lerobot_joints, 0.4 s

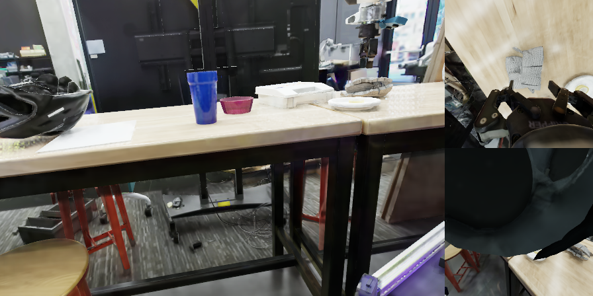R joints -44 29 5 -74 0 102 -85, 541 -448 110, 0 1 -100, -71 70 0, 88. Camera -81 594 168, 82 -48 -31, -52 -85 -7
{"j1.pos": -44.2, "j2.pos": 28.6, "j3.pos": 5.2, "j4.pos": -74.0, "j5.pos": -0.3, "j6.pos": 102.3, "j7.pos": -85.0, "grip.pos": 100}

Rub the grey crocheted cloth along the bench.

{"j1.pos": -44.2, "j2.pos": 28.2, "j3.pos": 5.3, "j4.pos": -74.7, "j5.pos": -0.7, "j6.pos": 102.7, "j7.pos": -85.2, "grip.pos": 100}
